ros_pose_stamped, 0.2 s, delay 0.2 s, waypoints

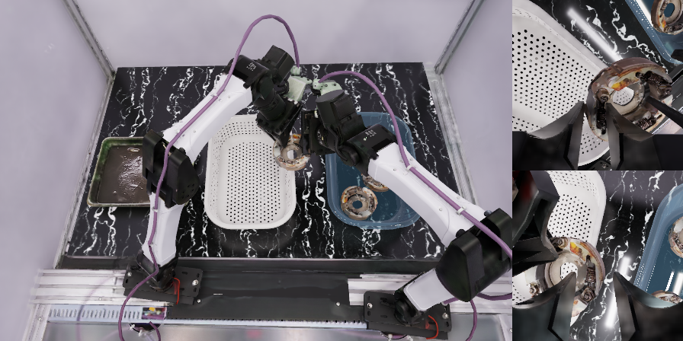R 335 -35 220, 63 39 -67, 37 -91 -18, 41. L 347 36 198, 11 -42 -90, -59 -76 28, 25. Camera -161 -2 973, 47 10 -88, 13 -99 -4
right_pose: {position: {x: 0.3349, y: -0.0354, z: 0.2200}, orientation: {x: -0.904, y: -0.139, z: -0.374, w: 0.156}}
right_gripper: {position: 0.0414}
left_pose: {position: {x: 0.3472, y: 0.0359, z: 0.1978}, orientation: {x: 0.930, y: -0.293, z: 0.120, w: 0.187}}
left_gripper: {position: 0.0251}

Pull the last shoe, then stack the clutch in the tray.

right_pose: {position: {x: 0.3417, y: -0.0296, z: 0.2053}, orientation: {x: -0.901, y: -0.142, z: -0.378, w: 0.159}}
right_gripper: {position: 0.0415}
left_pose: {position: {x: 0.3476, y: 0.0356, z: 0.1978}, orientation: {x: 0.931, y: -0.289, z: 0.124, w: 0.185}}
left_gripper: {position: 0.0000}
